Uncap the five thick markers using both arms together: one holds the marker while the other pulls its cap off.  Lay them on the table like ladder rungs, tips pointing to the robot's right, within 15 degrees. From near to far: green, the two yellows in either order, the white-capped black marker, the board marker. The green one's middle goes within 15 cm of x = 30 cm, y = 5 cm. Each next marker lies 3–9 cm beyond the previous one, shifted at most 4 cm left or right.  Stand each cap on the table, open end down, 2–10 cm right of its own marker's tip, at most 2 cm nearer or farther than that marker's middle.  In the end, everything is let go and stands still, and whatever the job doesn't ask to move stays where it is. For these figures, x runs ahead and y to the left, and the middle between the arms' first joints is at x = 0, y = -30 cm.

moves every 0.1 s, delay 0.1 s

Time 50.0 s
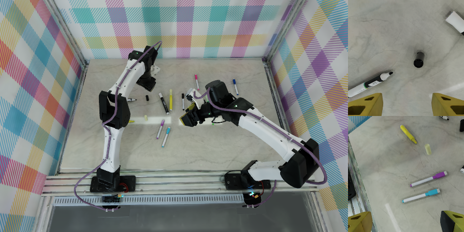C561 R514690353421559515543536583056 L467716412489597522586520453040

R510502480503498511500 L515486503513486500500
R516512473501498510500 L517486500514484500500
R510504481501498509500 L515485503513488499500
R508503484502498510500 L516485503514487498500
R508508482502497510500 L516486503515484498500
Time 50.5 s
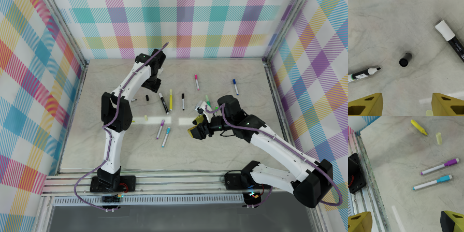C561 R520693343416552515538539584056 L472715409486595527592522468040

R512516478502497509500 L517487501515484498500
R512516478502497510500 L523486499518481497500
R510514480503497510500 L525486498520479496500
R505511490502499506500 L525487497522476494500
R500506499501500501500 L525487497523475493500
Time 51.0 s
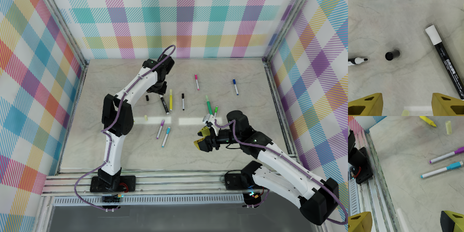C561 R526702333412546513534541584056 L479714404482593533597523488040

R496500505 L523490498524475492500
R496499505 L523492498524475491500
R496497505 L521500498525475489500
R496497505 L520505499525477489500
R496497505 L515502504521482491500
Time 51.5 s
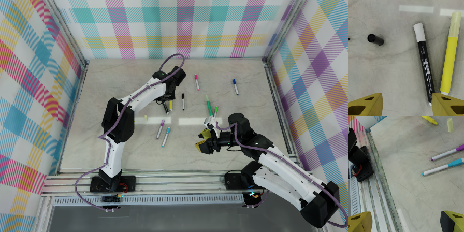C561 R526703333412546513534541585056 L486718397478587544597515518040

R496497505 L511501510518487493500
R496497505 L507500513515491494500
R496497505 L504504511512494497500
R497496504503501502500 L505503509510496498500
R498495503503501502500 L505500509510497498500
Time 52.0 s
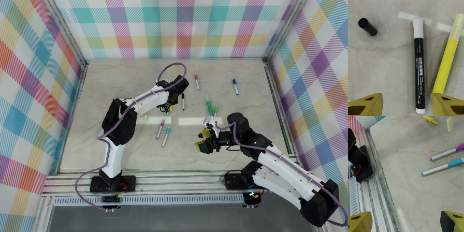C561 R526704333412546513534541584056 L488724396477584549594507532040

R499497503 L505501508509498499500
R499500503 L505501507508498499500
R499501502 L509498507506500497500
R500501502 L512497506504501495500
R500501502 L512498504502502494500
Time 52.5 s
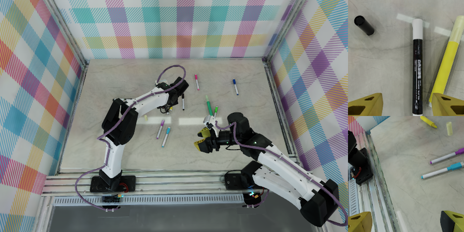C561 R525703334412544514534541585056 L489726397478583551594504534040

R500501502 L512498503502502494500
R500501502 L511497504503502495500
R500501502 L509497504503501496500
L508496504503501497500
L508496504503501497500
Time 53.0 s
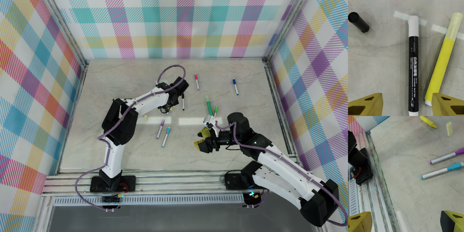C561 R525703334411544514534541585056 L490726396480584550594502534040

L507496504503501497500
L507496504504501497500
L507496505504501497500
L507496505504501497500
L507495505504501497500
L507496504503501497500
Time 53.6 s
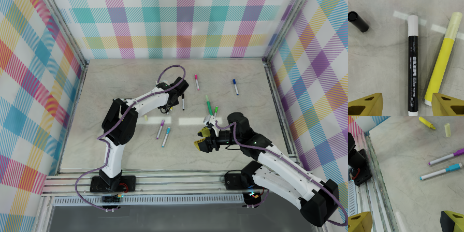C561 R525702334412544515534540585056 L490727396480585550594502534040

L507496504503501497500
L506496503503501498500
L506496503503501498500
L505496503503501498500
L505496503503501498500
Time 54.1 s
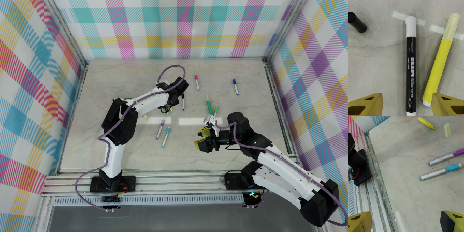C561 R525702334412544515535540585056 L490727397481584550594501534040

L505496502502501498500
L505496502502501498500
L505496502502501498500
L505496502502501499500
L505496503503501499500
L505496503503501499500
L505495503503501498500
L505495503503501499500
L505496502502501499500
L505496502
L504496502
L501508507
L497521512500501499500
L496534518
L495544522499502499500
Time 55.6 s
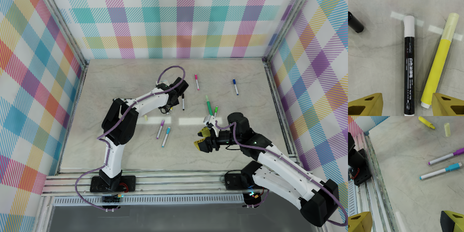C561 R525703334412545515535540585056 L490728398482584551594499534040

L497546520499503499500
L499544517498503500500
L501536517500504500500
L502528517501503500500
L502525515
